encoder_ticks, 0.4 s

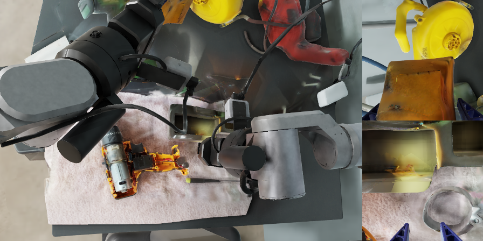R joints -51 -30 77 -117 -38 88 12, 210 -23 60, 15 6 -99, -12 -99 -8, 31. L joints -65 84 -86 -129 -17 25 77, 438 111 277, 65 -59 -48, -40 26 -88, 72. Camera 146 203 874, 17 -19 -97, -4 -98 18
1466,1712,2922,719,1617,3048,2188,31,1304,3002,1072,581,1857,2335,2924,72

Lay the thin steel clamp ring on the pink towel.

1594,1726,2742,680,1701,3056,2167,31,1304,3002,1072,581,1857,2335,2924,31
